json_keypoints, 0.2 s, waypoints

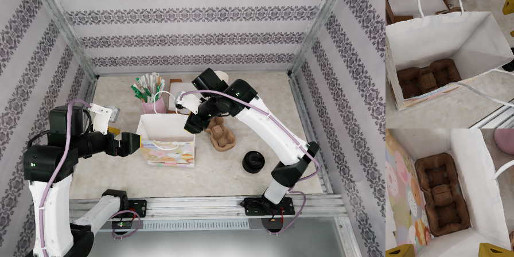R 232 12 311, 15 55 -82, 95 -31 -3, 41. L 149 203 372, 54 -54 -64, -43 -84 34, 93. Camera -161 0 948, 50 1 -87, -1 -100 -1
{"right": {"points": [213.9, -53.6, 410.0, 203.0, 21.9, 312.5, 261.1, 3.0, 310.5]}, "left": {"points": [84.1, 267.7, 449.2, 125.4, 155.5, 391.6, 173.5, 250.0, 352.8]}}

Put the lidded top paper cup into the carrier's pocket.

{"right": {"points": [188.9, -91.1, 408.3, 199.3, -7.9, 317.4, 252.0, -36.6, 317.0]}, "left": {"points": [84.2, 267.6, 449.1, 125.5, 155.5, 391.5, 173.5, 250.1, 352.5]}}
